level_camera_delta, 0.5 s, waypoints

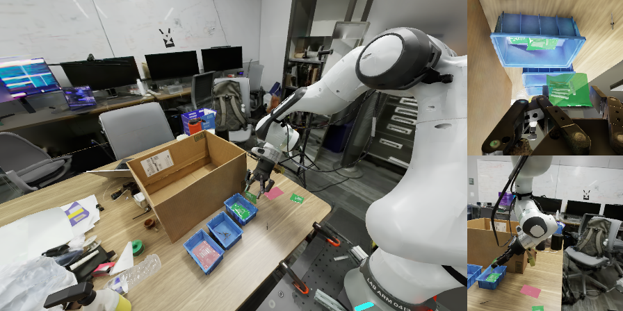R 51 598 520, -47 66 -58, 75 -5 -66, 55. Camera 738, -3 59 81, 100 5 0

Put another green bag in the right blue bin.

R457505493572506431461
